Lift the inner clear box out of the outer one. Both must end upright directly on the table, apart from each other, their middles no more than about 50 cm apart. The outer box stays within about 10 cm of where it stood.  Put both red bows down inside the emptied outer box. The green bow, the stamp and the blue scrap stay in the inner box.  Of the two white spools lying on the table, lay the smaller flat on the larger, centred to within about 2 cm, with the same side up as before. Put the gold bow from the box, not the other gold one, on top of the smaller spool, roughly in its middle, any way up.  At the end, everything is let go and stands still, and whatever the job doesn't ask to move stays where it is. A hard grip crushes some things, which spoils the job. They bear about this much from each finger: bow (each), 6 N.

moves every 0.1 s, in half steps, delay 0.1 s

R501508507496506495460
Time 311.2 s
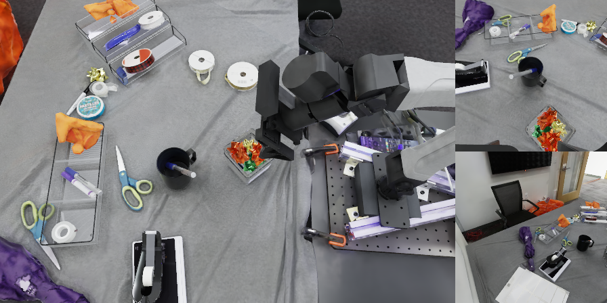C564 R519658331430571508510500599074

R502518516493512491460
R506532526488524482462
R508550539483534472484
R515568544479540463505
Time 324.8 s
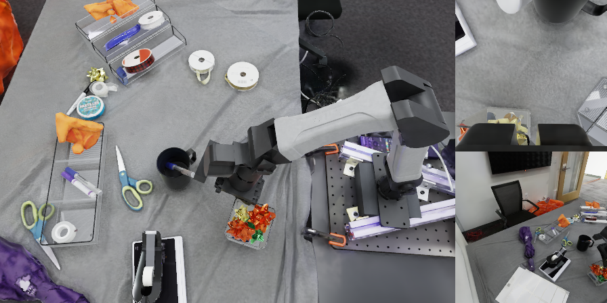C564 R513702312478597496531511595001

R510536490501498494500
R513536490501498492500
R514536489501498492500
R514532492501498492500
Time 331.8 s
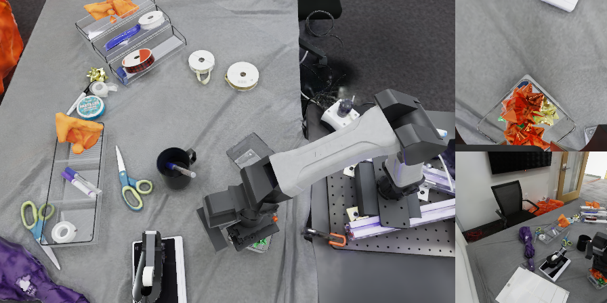C564 R521700302493600497455499589056

R503516500500500497500
R506518501501500494500
R506520501
R506524501502500493500
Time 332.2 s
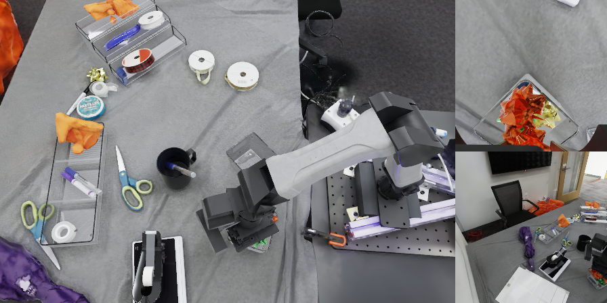C564 R521702302495600498455500589056

R506522501502500493500
R506520501
R503514500
R503508500
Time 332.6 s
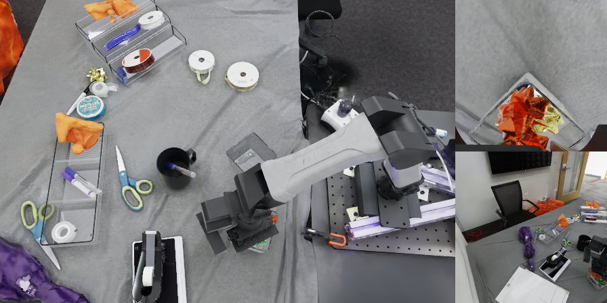C564 R522705303498600499455500589056

R502506499
R502506499
R501506502
R501506502
R501506502
R501506502
R501506502
R501506502
R500504500
R501504502
R503504500
hold
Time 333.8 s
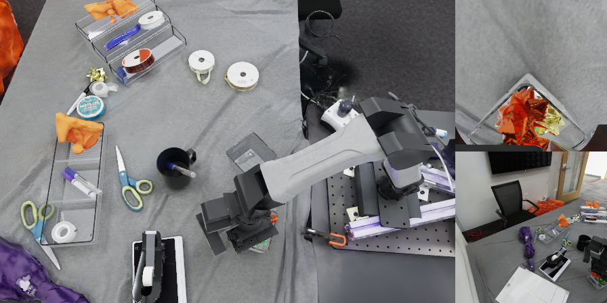C564 R522705302498600499455500589056

hold
hold
hold
R500500500500500500495
R500500500500500500495
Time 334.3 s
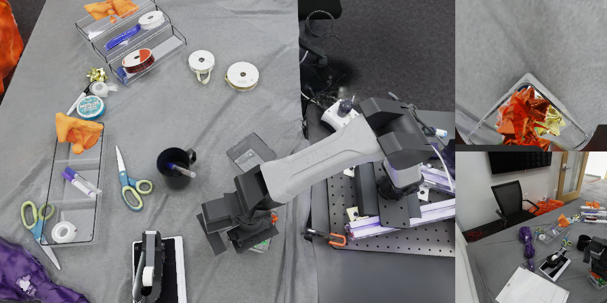C564 R522706302498600499455500589054

R500500500500500500495
R500500500500500500495
R500500500500500500495
R500500500500500500495
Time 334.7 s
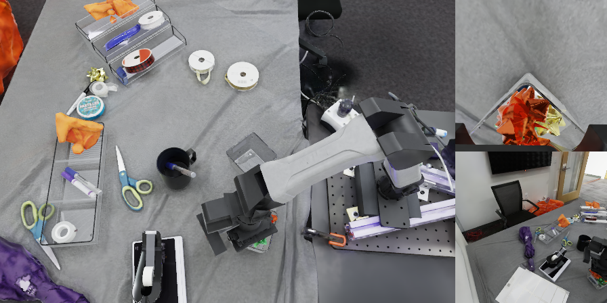C564 R522706302498600499455500589047

R500500500500500500495
R500498500500500500495
R500500500500500500509
hold
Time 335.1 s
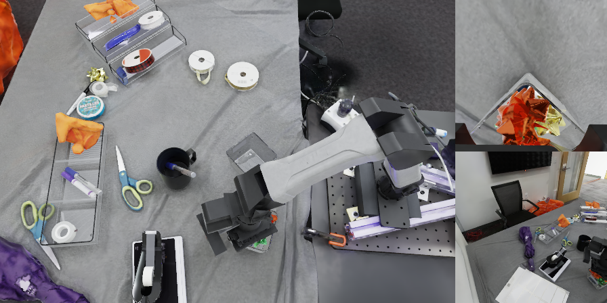C564 R522706302498600499455500589046

R500486500498500504500
R500474500498500507500
R500448500494500515500
R497420500493500523500
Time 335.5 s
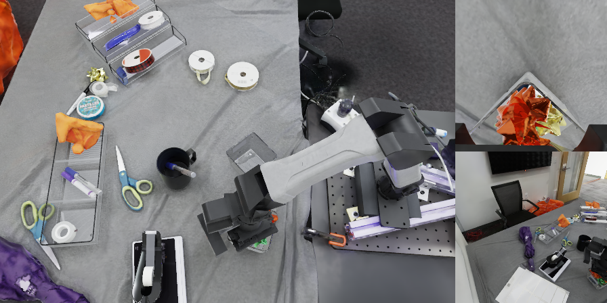C564 R523706303499600499455501589046

R494396502489500534500
R491384507488500540500
R492410519491516530500
R491438527495530519500
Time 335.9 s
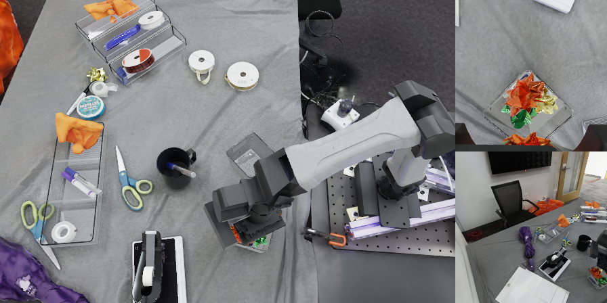C564 R523694303485599495455498589046

R489466544497544510500
R492478557497554505500
R493480562497558505500
R496480562498558504500
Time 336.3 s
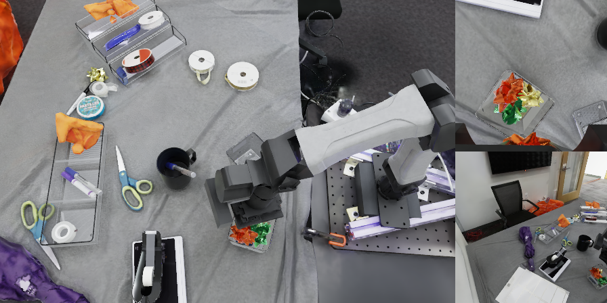C564 R522691308480598497473497596046

R497480561499558506500
R497480561499558506500
R497480561499560506500
R497480561498560504500
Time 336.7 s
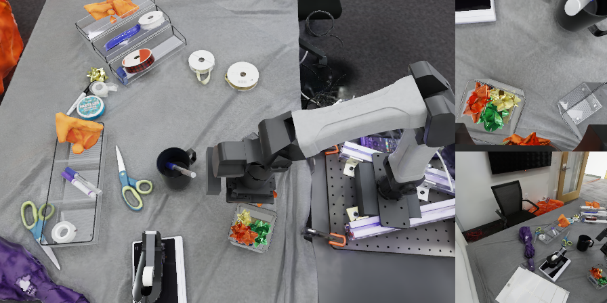C564 R520691316480598503501497600046

R500480561498560504500
R499480560498560504500
R499480560498560504500
R499482560500560503500
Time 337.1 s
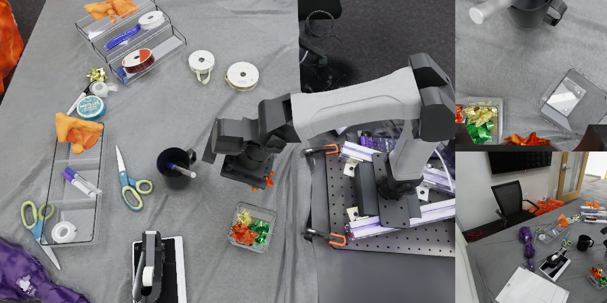C564 R519691325480598508529498596046

R499482560498558501500
R498482555498556501500
R498482542500542500500
R499484537499538498500
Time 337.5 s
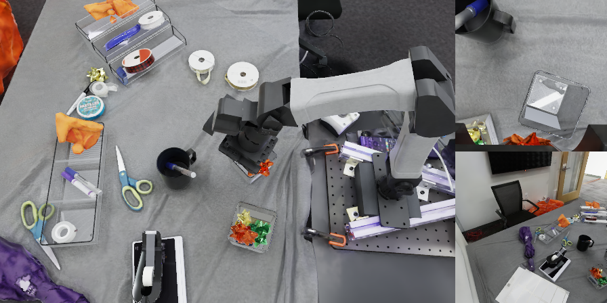C564 R518690333482597514554498584046

R501484533499532498500
R502486532499530498500
R504486530499528498500
R503484523499522498500
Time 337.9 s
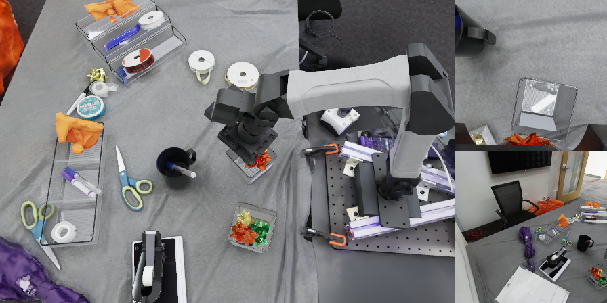C564 R517690337484597516566499575046

R501484524499522498500
R501484524499522498500
R502484529499524498500
R503484523499518498500
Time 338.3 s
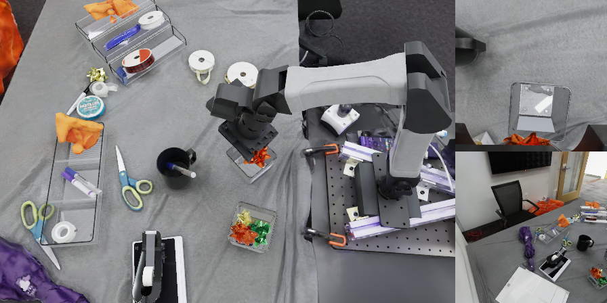C564 R516690340486598517572499569046

R504484518499512498500
R503484510500508497500
R503484508500506497500
R505484509
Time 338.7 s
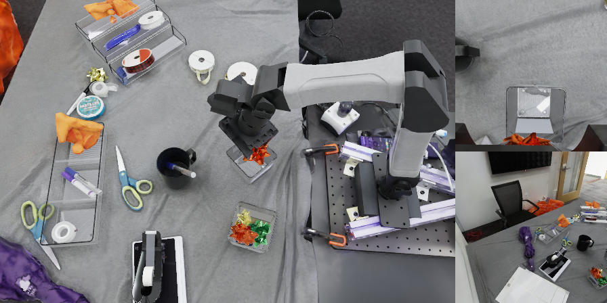C564 R516690341487598517575499566046

R503486508
R503488508
R503492508
R504498505
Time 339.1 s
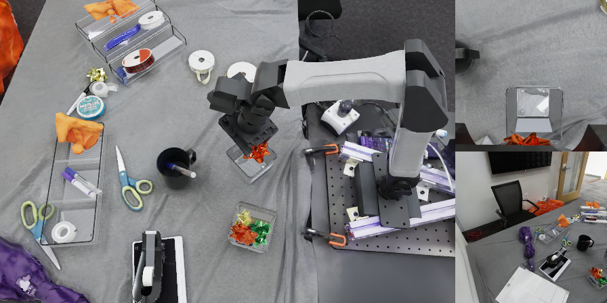C564 R516689342487598518576498565046

hold
hold
hold
hold
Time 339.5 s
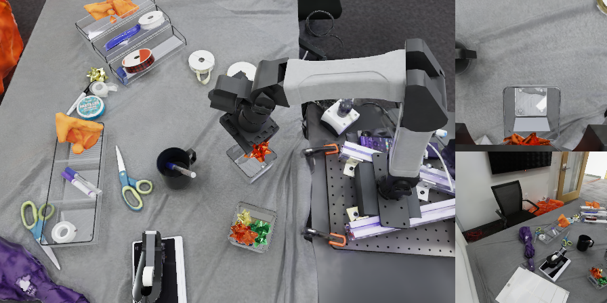C564 R517689342488598518577498564046

R500516503
R501530507500498503500
R502546509
R502560512
R496564508500494503500
R489566506501494504500
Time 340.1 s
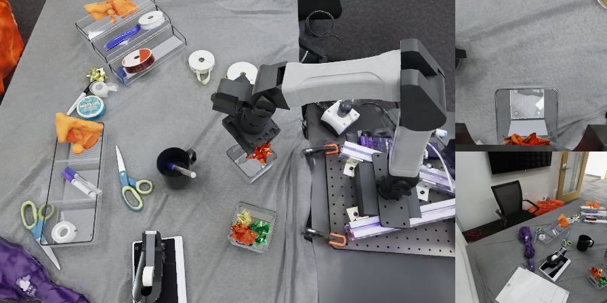C564 R519694343490598518578497563046

R488566502501492507500
R488562502501494507500
R488548502501494507500
R486540501501494507500
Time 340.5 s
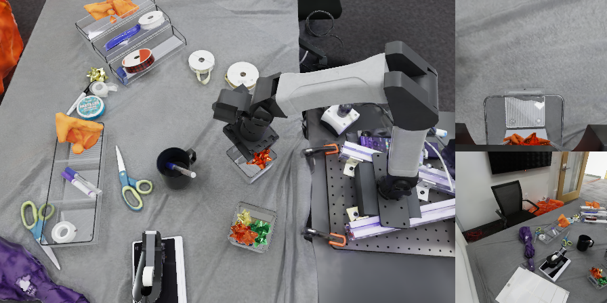C564 R519703344491598517578496563046

R487536500501494507500
R493536501501494507500
R496534498501494504500
R498532497500494503500
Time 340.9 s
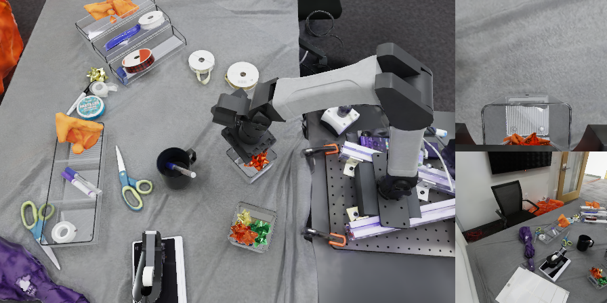C564 R518707344489598518578497563046

R496530498501494504500
R499532498501494504500
R499530498500494503500
R499524498500494503500
